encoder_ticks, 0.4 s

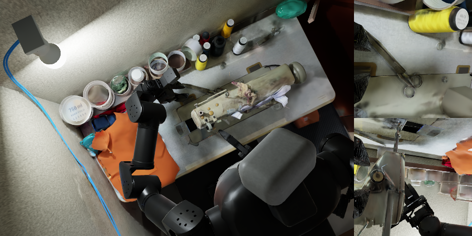R joints 52 -18 35 -115 107 21 -28, 204 -15 127, 92 40 -3, -1 10 100, 35. L joints -32 26 -38 -91 -10 41 -80, 430 38 70, -14 -64 -75, -98 -2 20, 32. Camera 248 165 1269, 8 -4 -100, -44 -90 0
2634,1846,2444,745,3260,2287,1734,35,1684,2340,1620,1012,1930,2510,1138,32

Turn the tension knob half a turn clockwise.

2611,1832,2483,750,3260,2318,1759,34,1684,2340,1620,1012,1930,2510,1138,33
